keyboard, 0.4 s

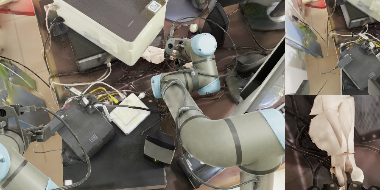R 131 1430 680, -23 92 31, 19 -27 94, 12. L -310 1033 277, -5 88 47, 99 0 11, 88. Camera 1461, 0 94 34, 100 0 0

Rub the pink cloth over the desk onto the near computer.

R> d26 f1 s43 k7 e2 l5 x12
